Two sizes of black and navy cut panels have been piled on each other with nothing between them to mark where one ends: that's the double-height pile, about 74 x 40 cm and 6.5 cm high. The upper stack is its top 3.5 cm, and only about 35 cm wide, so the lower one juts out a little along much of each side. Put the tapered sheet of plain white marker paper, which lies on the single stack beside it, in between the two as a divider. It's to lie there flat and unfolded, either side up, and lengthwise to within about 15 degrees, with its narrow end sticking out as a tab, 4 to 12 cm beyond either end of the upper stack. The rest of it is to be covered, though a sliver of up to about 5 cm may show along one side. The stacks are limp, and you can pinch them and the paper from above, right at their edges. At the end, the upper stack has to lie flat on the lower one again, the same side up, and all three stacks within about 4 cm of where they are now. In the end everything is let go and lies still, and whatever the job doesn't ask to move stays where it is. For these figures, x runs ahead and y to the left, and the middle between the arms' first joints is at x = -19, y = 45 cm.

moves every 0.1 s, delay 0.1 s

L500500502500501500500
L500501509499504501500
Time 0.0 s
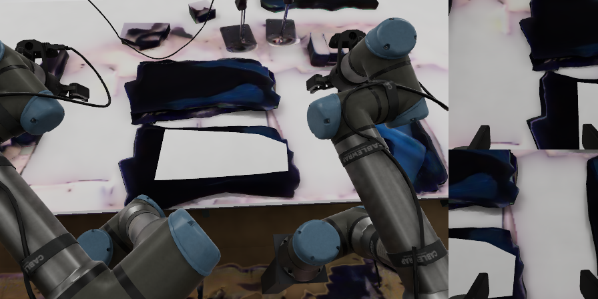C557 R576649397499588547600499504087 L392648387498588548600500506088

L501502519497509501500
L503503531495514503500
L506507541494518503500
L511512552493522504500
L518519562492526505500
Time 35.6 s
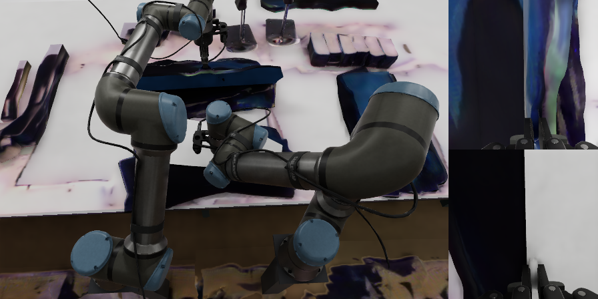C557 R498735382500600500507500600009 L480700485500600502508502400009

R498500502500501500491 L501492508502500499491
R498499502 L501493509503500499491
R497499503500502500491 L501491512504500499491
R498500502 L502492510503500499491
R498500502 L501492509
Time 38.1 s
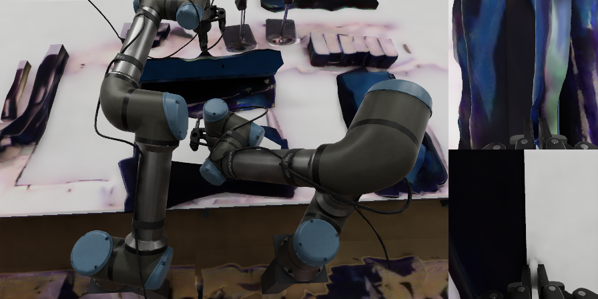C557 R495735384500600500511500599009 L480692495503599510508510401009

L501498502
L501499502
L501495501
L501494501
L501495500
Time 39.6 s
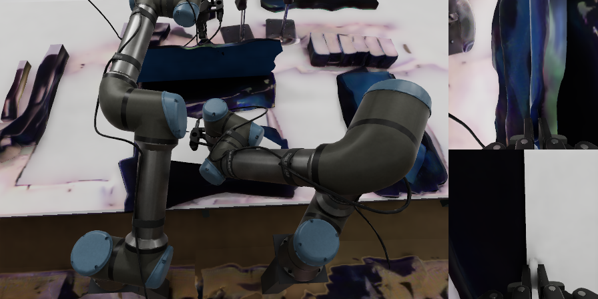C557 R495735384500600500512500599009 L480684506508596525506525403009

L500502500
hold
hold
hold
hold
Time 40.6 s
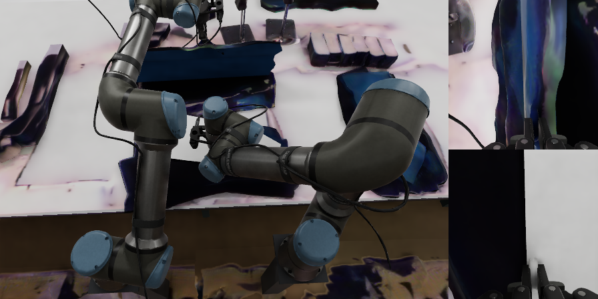C557 R495735388499600501510499599009 L480685506508596525506525403009

R511496580504490502491
R520498593504489501491
R531501600505488501491
R542503602505488500491
R551505597506488499491
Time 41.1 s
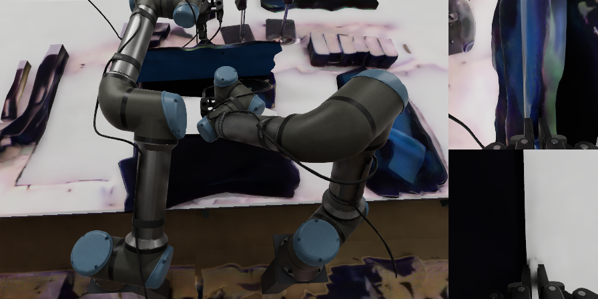C557 R503734427496600506494493600009 L480685506508596525506525403009

R556506588505490498491
R555507574505491498491
R547507556503493498491
R531505534502495499491
R514502515
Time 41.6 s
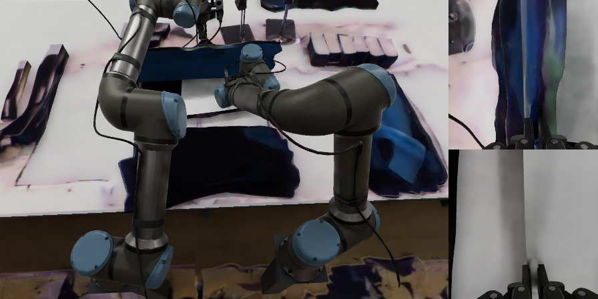C557 R525737461497599513480487597009 L480685506508596525506525403009

R504501504
hold
hold
hold
hold
R500499500501500500526
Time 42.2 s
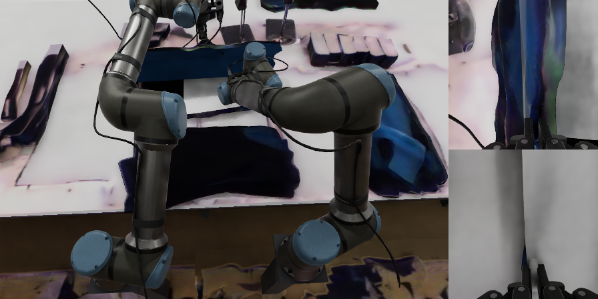C557 R527737464497599513479487597009 L480685506508596525506525403009

R500499500500500500526
R500500500500500500526
R500500499500500500515
hold
hold
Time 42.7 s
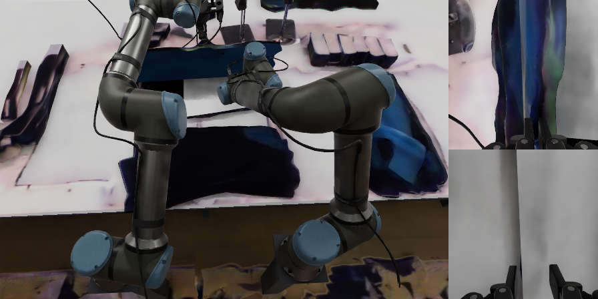C557 R527737464497599514479486597035 L480685506508596525506525403009

hold
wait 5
R500487500
R500475500
R516462491501500500540
R532460482502500500540
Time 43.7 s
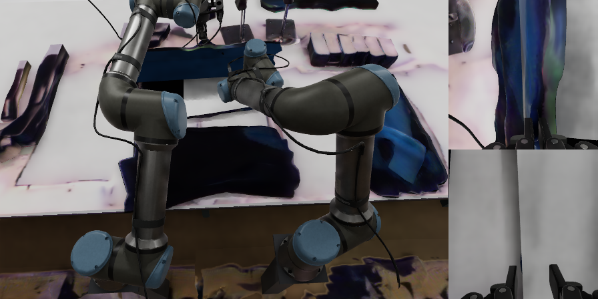C557 R527732463497599514479486597036 L480685506508596525506525403009

R545459474503500500540
R545460474503500500538
R546459473503500501526
R546459473503500501514
R546460473503500501500
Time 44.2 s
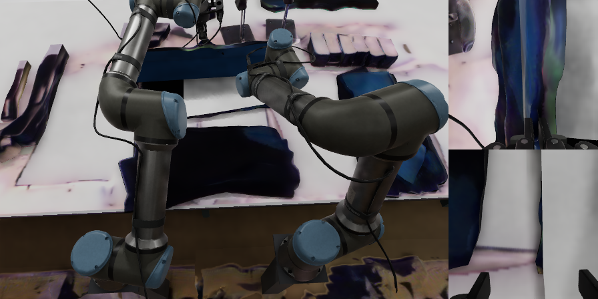C557 R546713453496598519479481596086 L480685506508596525506525403009

R545460474503500500500
R545460474503500500500
R545459473503500501500
R529475482
R512490492
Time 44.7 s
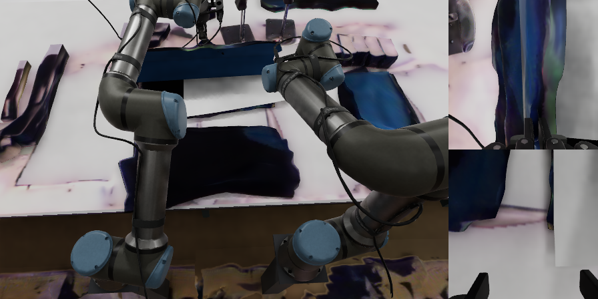C557 R565696443495597523479476595087 L480685506508596525506525403009

R499502500
hold
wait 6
L500504496499500501492
L501513485496500501492
L502526469492500503492
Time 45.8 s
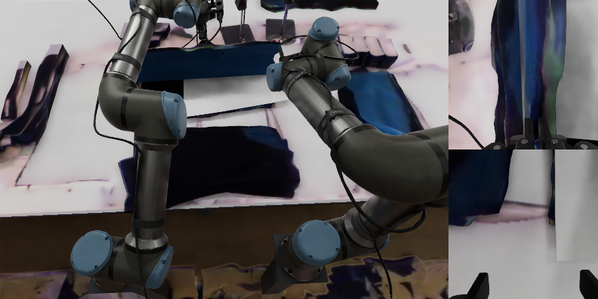C557 R568693441495597524480476595087 L480686506508597524506524403009

L502534454489499503492
L501539442488499504492
L500541435488499504492
L497539435489500504492
L497532445491500504492
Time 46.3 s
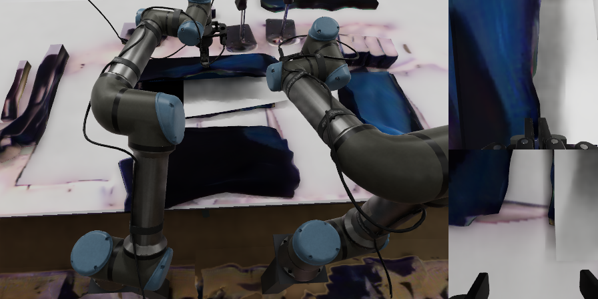C557 R568693441495597524480476595087 L481703483503600507506507400008

L496519463494500503492
L498507483
L499500496
hold
hold
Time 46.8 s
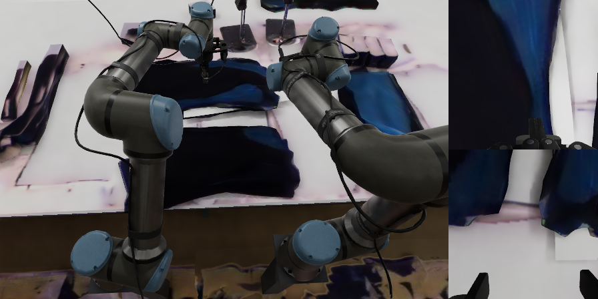C557 R568693441495597524480476595087 L480710470500600500506500400000

hold
hold
hold
hold
hold
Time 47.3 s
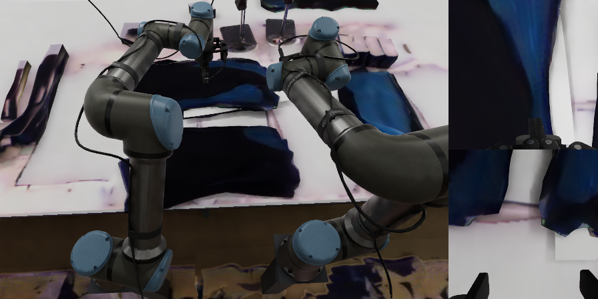C557 R568693441495597524480476595087 L480710470500600500506500400000

hold
L496497496500500500540
L491494493500500500540
L488492491500500500540
L487493492500500500540
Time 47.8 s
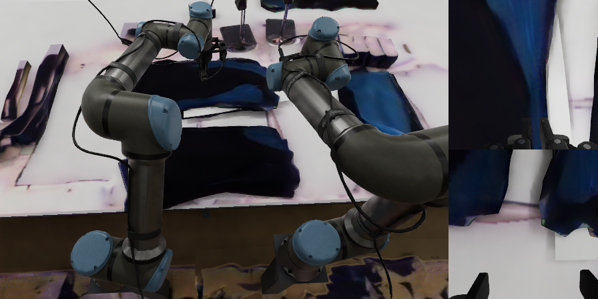C557 R568693441495597524480476595087 L479709469500600500506500400019

L487493491500500500540
L487493491500500500540
L487493491500500500538
L488494491500500500525
L487494491500500500513
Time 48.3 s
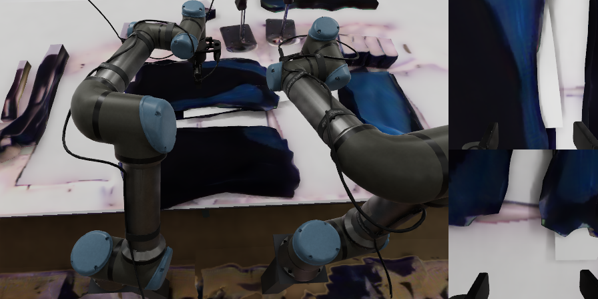C557 R568693441495597524480476595087 L474706465500600500506500400080

L487493491
L487493491
L487493491
L487493491
L487493491
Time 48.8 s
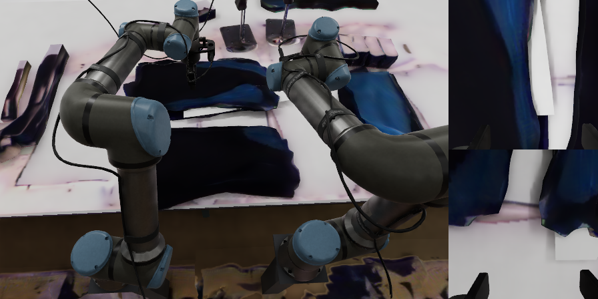C557 R568693441495597524480476595087 L469703461500600500506500400087

L487493491
L488494492
L488493492
L488494491
L487493490
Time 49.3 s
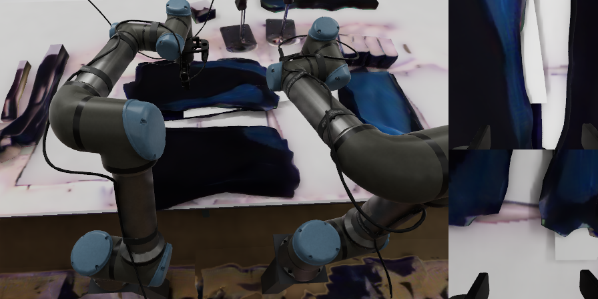C557 R568693441495597524480476595087 L463700457500600500506500400087

L487494490
L487493491
L487494490
L487494490
L488494490
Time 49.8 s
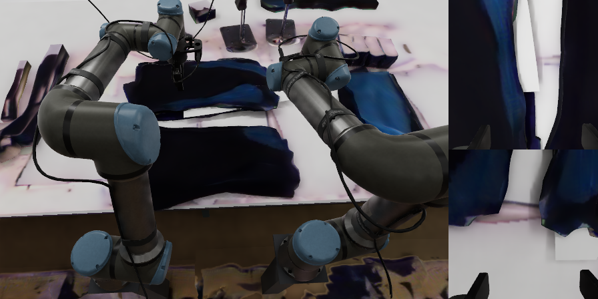C557 R568693441495597524480476595087 L458696452499600500506500400087

L492496494
L493497495
L493497495
L491496493
L491496493
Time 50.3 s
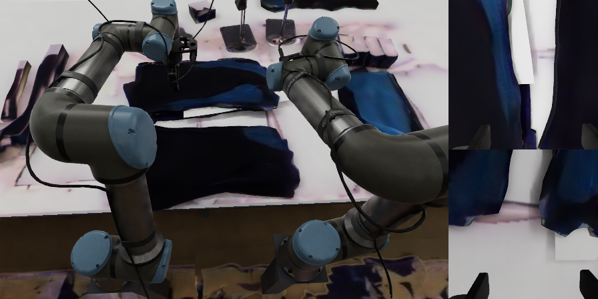C557 R568693441495597524480476595087 L454694450499600500506500400087

L492497494
L493497494
L494497495
L494497495
L495498496
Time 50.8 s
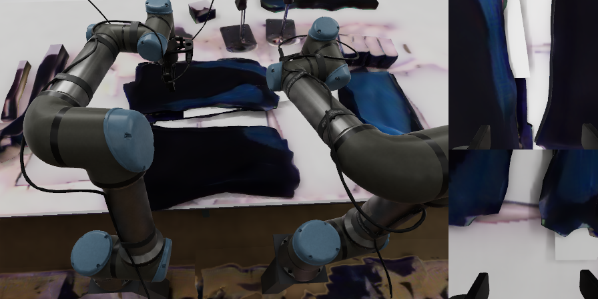C557 R568693441495597524480476595087 L451693447499600500506500400087

L495499496
L496499497
L496499497
L497499497
L496499497
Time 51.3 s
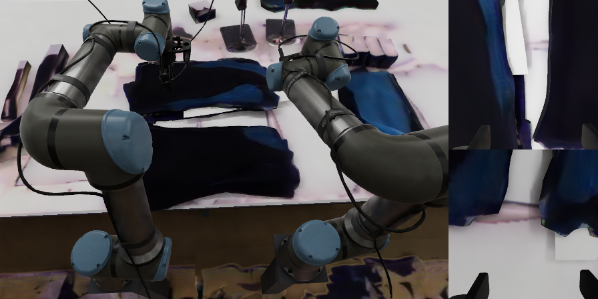C557 R568693441495597524480476595087 L449691446499600500506500400087

L497499497
L497499497
L498499497
L497500498
L497500498
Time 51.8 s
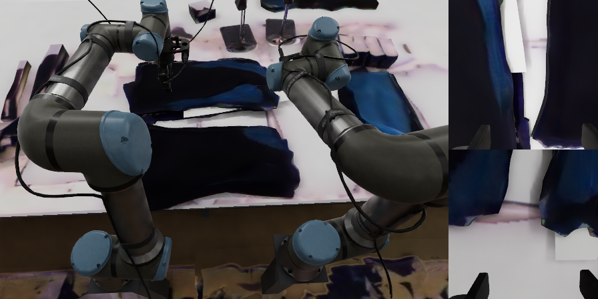C557 R568693441495597524480476595087 L448691445499600500506500400087

L497500498
L498499498
L498499498
L497499498
L497500497
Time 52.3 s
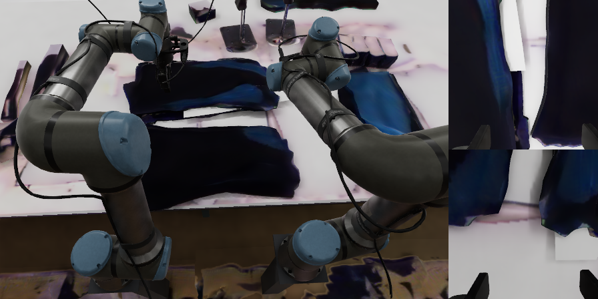C557 R568693441495597524480476595087 L447690445499600500506500400087

L497500497
L499500498
hold
hold
hold
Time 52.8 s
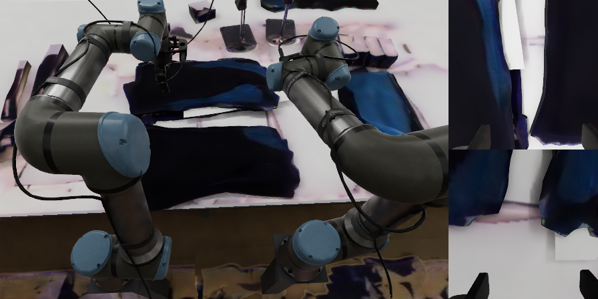C557 R568693441495597524480476595087 L447690444499600500506500400087

hold
hold
hold
hold
hold
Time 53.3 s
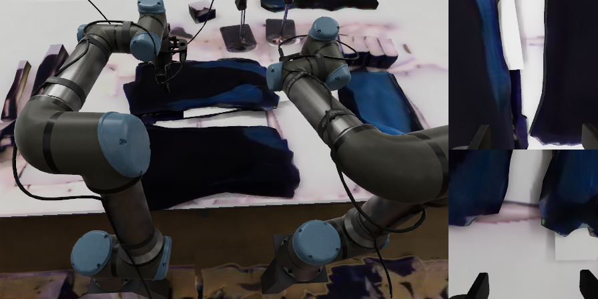C557 R568693441495597524480476595087 L447690444500600500506500400087

hold
hold
hold
hold
hold
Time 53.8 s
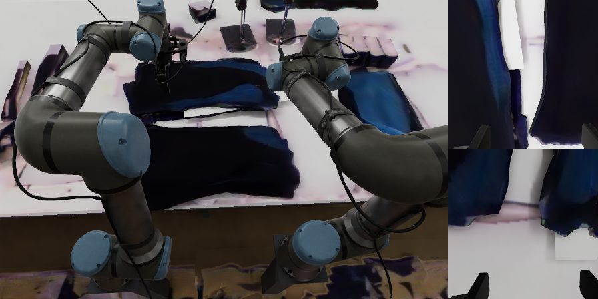C557 R568693441495597524480476595087 L447690444500600500506500400087

done
